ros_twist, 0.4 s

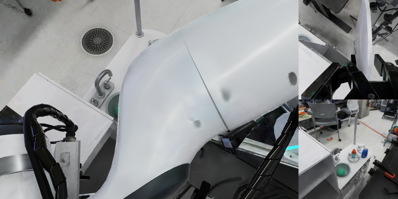R 411 490 479, -27 -24 -93, -64 77 -1, 37. Camera 283 408 1081, 20 -29 -94, -82 -57 0

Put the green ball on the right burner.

twist: {linear: {x: 0.000, y: 0.000, z: 0.000}, angular: {x: 0.00, y: 0.00, z: 0.00}}
gripper: {position: 0.036}
